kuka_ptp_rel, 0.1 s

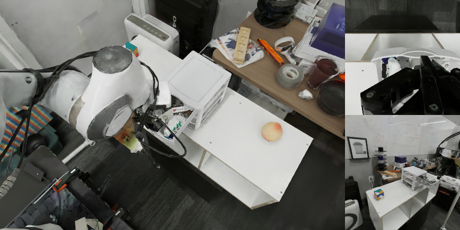R joints 18 -7 -19 -148 -6 148 1, 467 -5 192, 11 0 -99, -3 100 -1, 0. Camera 295 -266 848, 34 31 -89, 66 -75 -1

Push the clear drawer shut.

PTP_REL {A1 -0.06, A2 0.29, A3 -0.04, A4 -0.53, A5 0.00, A6 0.69, A7 -0.06}
